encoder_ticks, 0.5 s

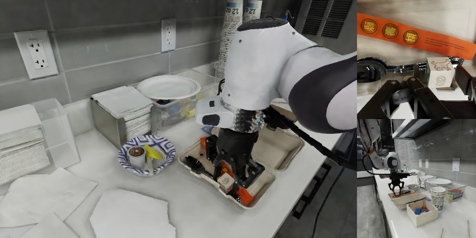R joints -18 14 37 -135 -15 146 -42, 483 170 37, 0 0 -100, -95 31 0, 53. Camera 405 528 422, 44 -72 -53, -84 -54 4
1839,2204,2466,515,1878,3704,1572,53

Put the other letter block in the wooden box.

1839,2200,2467,513,1880,3701,1571,8
